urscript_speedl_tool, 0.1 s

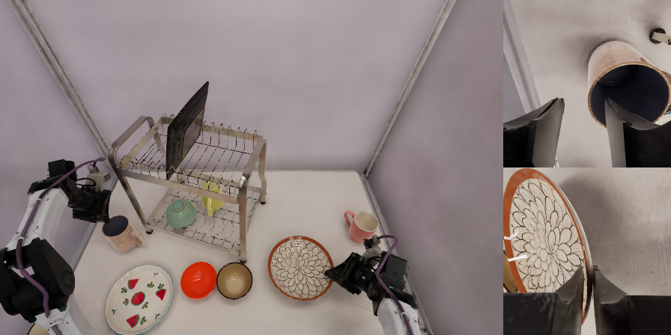R 241 793 302, -38 63 68, 73 66 -20, 6. L -513 733 470, 4 90 43, 99 0 -10, 39. Camera 877, 0 72 69, 100 0 0

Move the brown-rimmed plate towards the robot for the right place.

speedl(in_tool([-0.050, 0.054, 0.042, 0.00, -0.08, 0.11]), a=5) # right
rq_move(255) # right
speedl(in_tool([0.006, 0.000, -0.005, 0.01, 0.03, 0.02]), a=5) # left
rq_move(143) # left
